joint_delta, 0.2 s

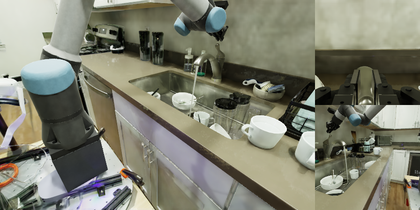R joints -193 -62 95 -172 -80 -8, 797 -8 258, 76 0 -65, 0 -100 0, 14. Camera -23 -489 350, 55 68 -50, 78 -63 0

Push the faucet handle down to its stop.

R484397591513512489541
